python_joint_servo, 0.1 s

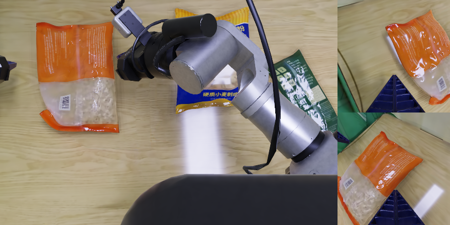R joints -45 -10 37 -76 -44 57 -92, 434 126 76, 30 64 -71, 74 -62 -25, 3. L joints -16 57 -7 -85 74 66 109, 418 361 79, 37 -32 -87, -38 -91 17, 2. Camera 142 22 870, 20 0 -98, -1 -100 0
right.servo_j([-0.789, -0.181, 0.642, -1.335, -0.772, 0.987, -1.609])
right.gripper.move(0.003)
left.servo_j([-0.287, 0.994, -0.116, -1.479, 1.294, 1.151, 1.901])
left.gripper.move(0.002)

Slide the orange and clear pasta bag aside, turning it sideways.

right.servo_j([-0.789, -0.159, 0.643, -1.235, -0.807, 0.941, -1.662])
left.servo_j([-0.291, 0.949, -0.146, -1.436, 1.264, 1.113, 1.926])
left.gripper.move(0.003)
